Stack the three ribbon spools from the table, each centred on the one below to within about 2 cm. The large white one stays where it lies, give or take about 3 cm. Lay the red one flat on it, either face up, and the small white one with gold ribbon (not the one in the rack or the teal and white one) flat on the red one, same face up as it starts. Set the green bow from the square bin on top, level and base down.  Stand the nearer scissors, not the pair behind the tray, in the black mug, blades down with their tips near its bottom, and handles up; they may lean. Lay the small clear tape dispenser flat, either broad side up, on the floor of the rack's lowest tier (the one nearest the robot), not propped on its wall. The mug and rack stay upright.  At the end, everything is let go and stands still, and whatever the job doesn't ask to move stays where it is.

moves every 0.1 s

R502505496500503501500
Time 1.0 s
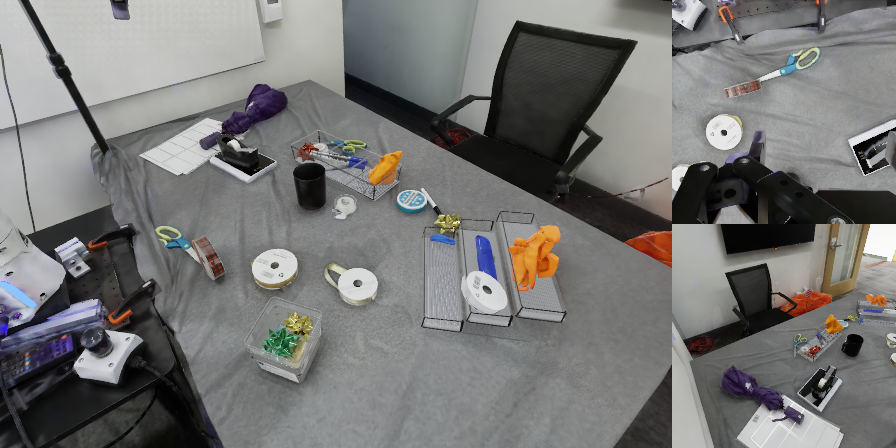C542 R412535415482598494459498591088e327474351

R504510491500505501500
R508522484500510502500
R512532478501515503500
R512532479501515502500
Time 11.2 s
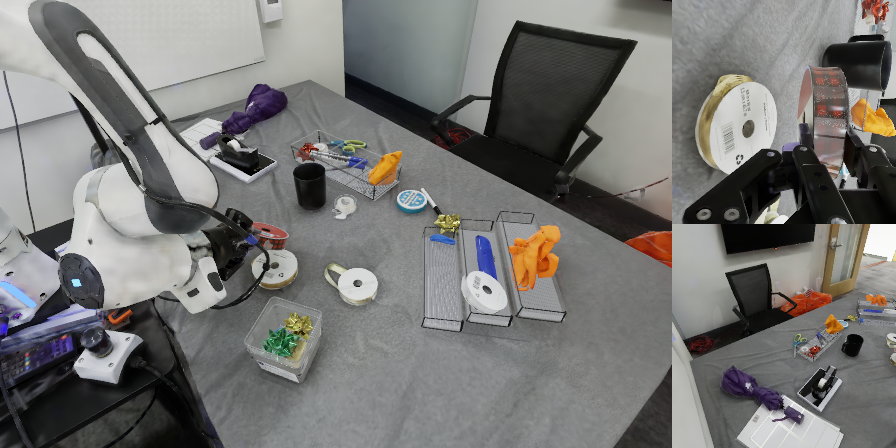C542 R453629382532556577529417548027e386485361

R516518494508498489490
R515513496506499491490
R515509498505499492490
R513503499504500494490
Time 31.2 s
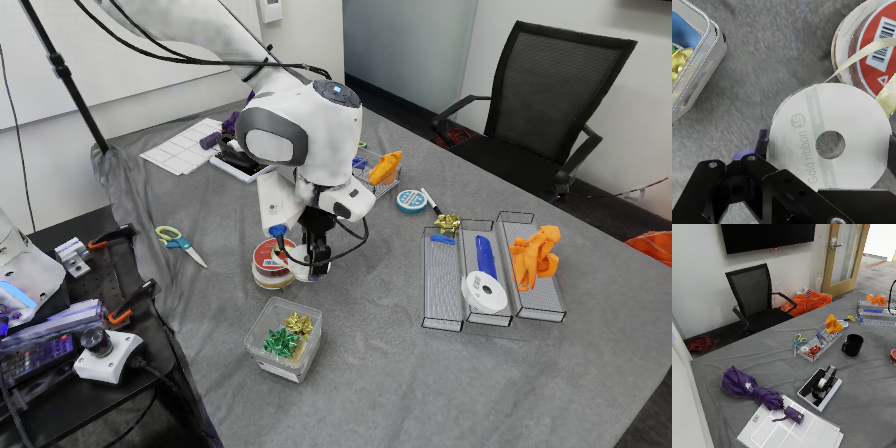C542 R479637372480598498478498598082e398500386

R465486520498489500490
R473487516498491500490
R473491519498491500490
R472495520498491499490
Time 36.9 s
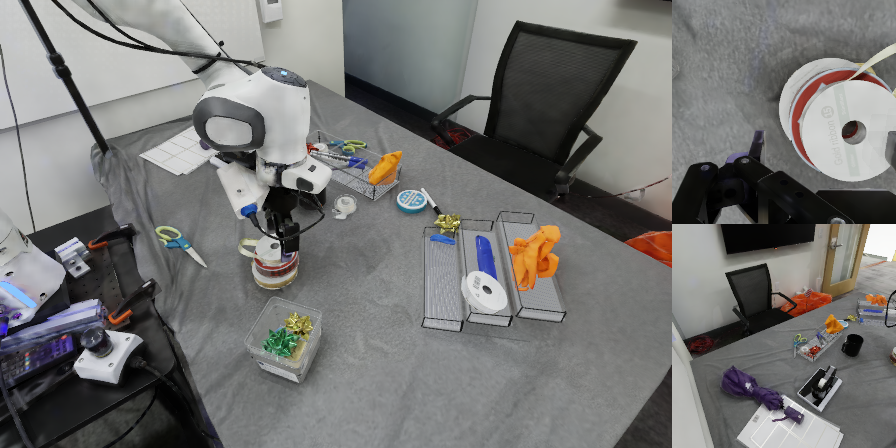C542 R464636381484598491457501590088e388491386

R499477457504495496500
R500480456504495496500
R502482455504494495500
R501488469503495496500
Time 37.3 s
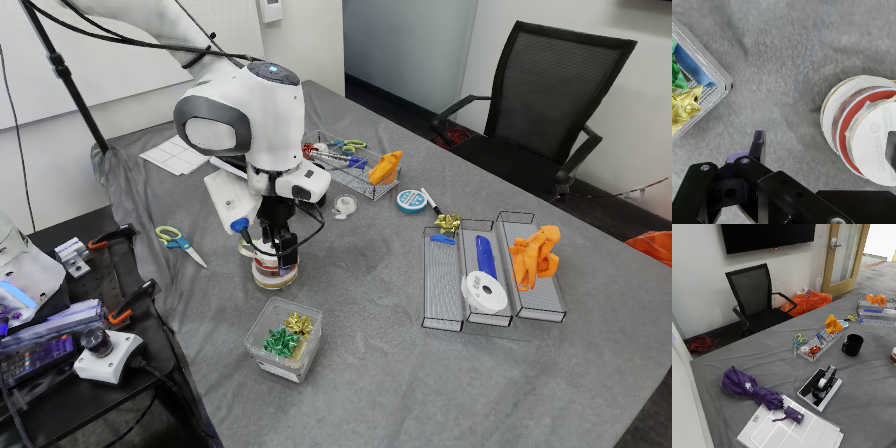C542 R465630368486599494455499589088e385487379

R502490468503495495500
R503491466503494494500
R504491459503494494500
R502493467502495495500
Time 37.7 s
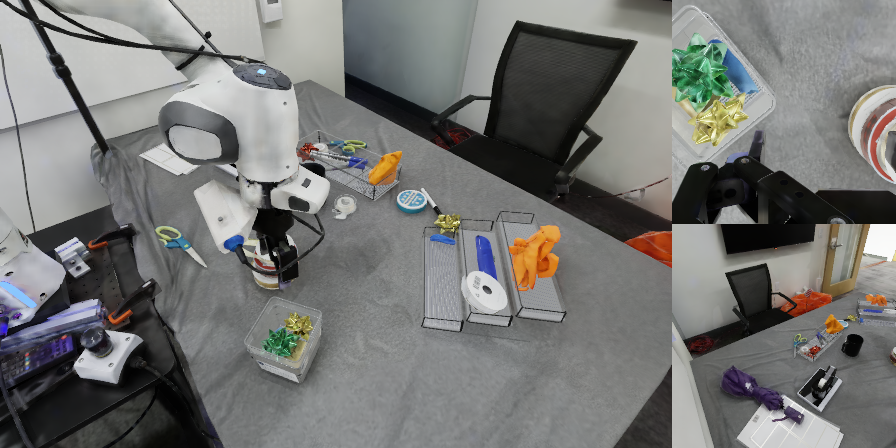C542 R466628357489599495453499588088e385486375

R503494465502495495472
R505495464503494494472
R506496460503494494475
R505498469503496495485
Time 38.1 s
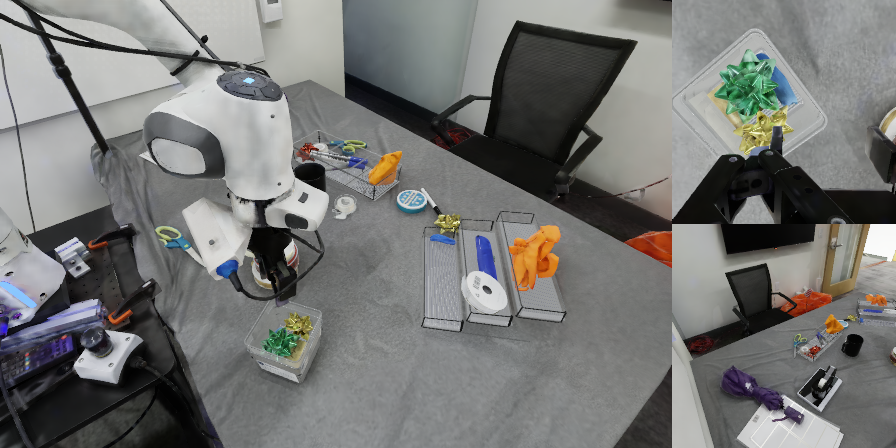C542 R468626346492600496450499586062e385485371

R505501472503496494500
R507504477503496494500
R507506480503496494500
R507508481503497495500
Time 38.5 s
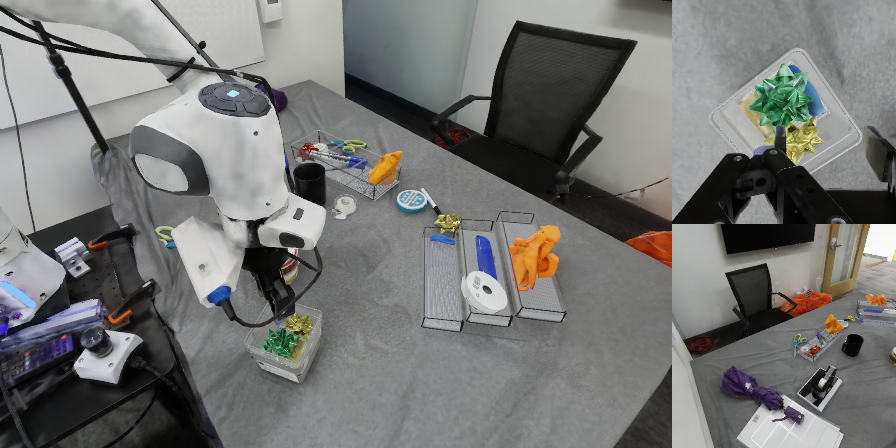C542 R468626338495600498448499585060e385485368

R506509484502497496500
R507509487502497496500
R507511490501497496500
R508512491501497496500
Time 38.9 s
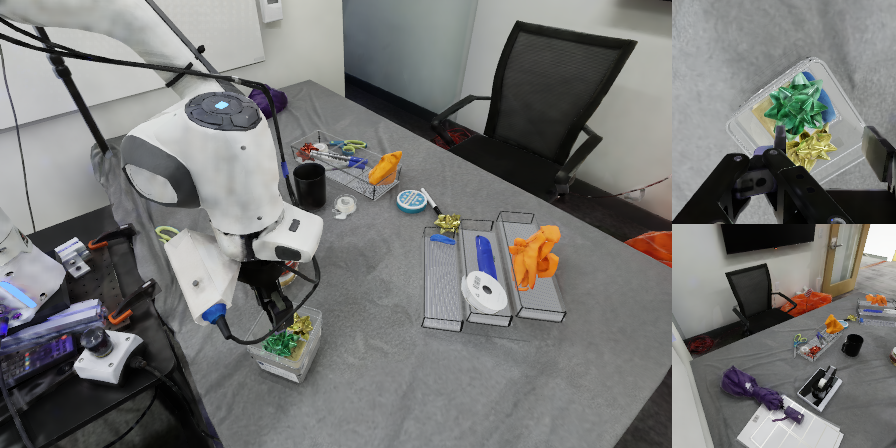C542 R468626334497600500447499585060e386485366

R508513491501497497500
R508513490501498497500
R509513489500498497500
R509511491500498497500
